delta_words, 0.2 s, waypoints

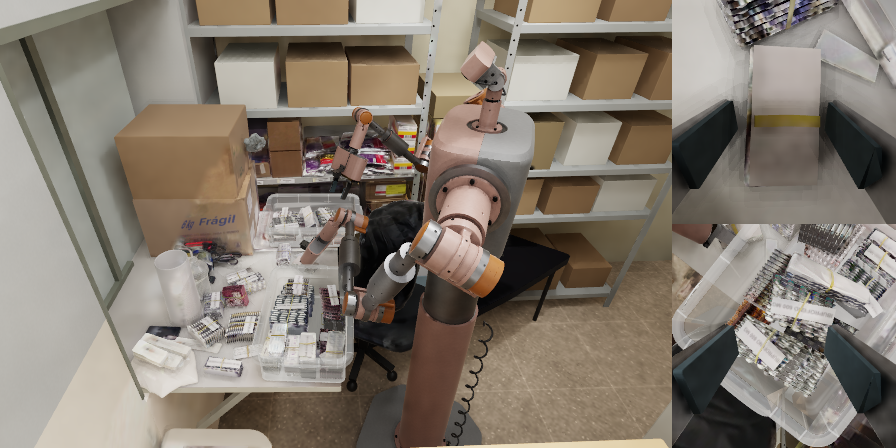R 9 791 1366, -33 91 -26, -62 0 78, 60. L -104 957 1153, -40 88 27, 48 -5 88, 60. Camera 981, 0 56 83, 100 0 0

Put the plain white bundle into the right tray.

R left 1 near 2 tipaway 0 L right 0 tipaway 0 open 1
